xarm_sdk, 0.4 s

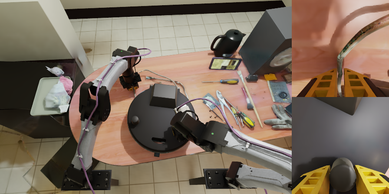R 197 -102 115, 46 16 -87, 33 -95 0, 33. L 445 114 29, -6 -12 -99, 27 -96 10, 6. Camera -26 36 830, 46 1 -89, -1 -100 -2
right.set_servo_cartesian([196.6, -101.7, 114.6, -179.9, -29.4, 19.0])
right.set_gripper_position(300)
left.set_servo_cartesian([444.7, 114.3, 29.5, 174.2, 5.0, 14.9])
left.set_gripper_position(57)

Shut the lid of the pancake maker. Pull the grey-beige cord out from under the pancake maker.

right.set_servo_cartesian([150.4, -106.1, 112.9, -180.1, -27.8, 29.7])
right.set_gripper_position(164)
left.set_servo_cartesian([473.9, 153.2, 36.4, 177.1, -2.4, 1.0])
left.set_gripper_position(0)
